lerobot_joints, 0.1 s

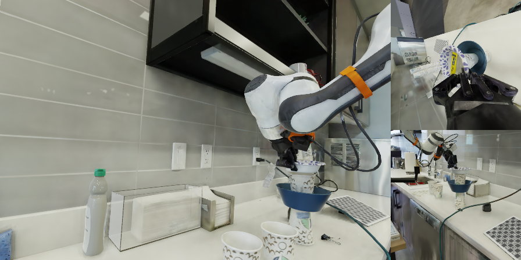R joints -10 -3 10 -120 -52 108 22, 531 -184 261, 0 -75 -66, -1 66 -75, 13. Camera 237 531 316, 75 -65 7, -66 -75 6
{"j1.pos": -9.8, "j2.pos": -2.6, "j3.pos": 9.5, "j4.pos": -119.6, "j5.pos": -52.1, "j6.pos": 107.8, "j7.pos": 22.0, "grip.pos": 15}

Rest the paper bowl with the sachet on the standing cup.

{"j1.pos": -9.7, "j2.pos": -2.2, "j3.pos": 9.5, "j4.pos": -120.2, "j5.pos": -52.5, "j6.pos": 108.3, "j7.pos": 22.8, "grip.pos": 15}
